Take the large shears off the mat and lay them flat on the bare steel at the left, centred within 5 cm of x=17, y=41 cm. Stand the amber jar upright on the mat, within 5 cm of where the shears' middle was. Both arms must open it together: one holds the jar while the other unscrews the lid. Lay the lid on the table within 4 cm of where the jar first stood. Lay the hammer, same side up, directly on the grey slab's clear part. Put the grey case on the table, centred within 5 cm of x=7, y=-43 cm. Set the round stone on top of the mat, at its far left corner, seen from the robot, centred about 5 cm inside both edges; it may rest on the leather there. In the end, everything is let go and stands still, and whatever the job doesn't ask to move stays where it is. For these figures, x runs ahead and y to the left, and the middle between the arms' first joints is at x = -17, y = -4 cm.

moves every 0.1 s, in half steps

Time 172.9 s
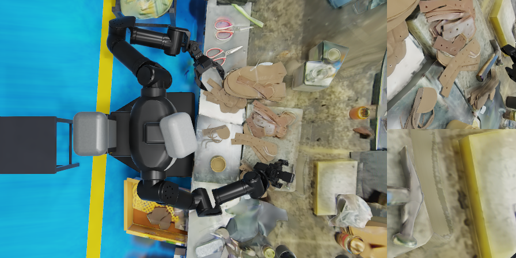C588 R631979197561577482471500404093e515914176 L537953310549552430418500442092e422894359

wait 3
R497500506504498500500e494504499
R490502525512494497500e482514498
R476504546522488496500e466528497
R461502556532484497500e447538495
R453488553539484492500e431544492
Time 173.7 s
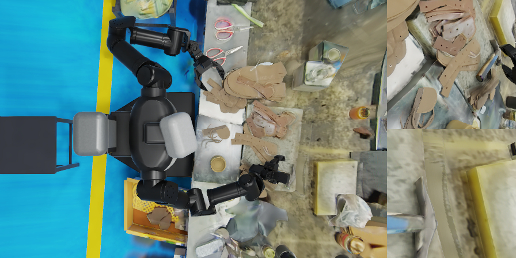C588 R627977207565576503482519404093e507920175 L537953310549552430418500442092e422894359

R443472535539486488500e413548490
R431462510537488487500e401546489
R422450483535488483500e388540488
R409444454526490482500e380534489
R397446433519494484500e378524489
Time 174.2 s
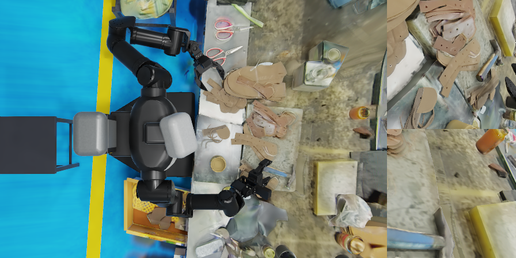C588 R608963207573560533500549413093e482929172 L537953310549552430418500442092e422894359

R393448425511494485500e380512489
R391456426503496488500e386502488
R394462435497496492500e399496491
R405472450496494496500e417490494
R428480462496496496500e437490496
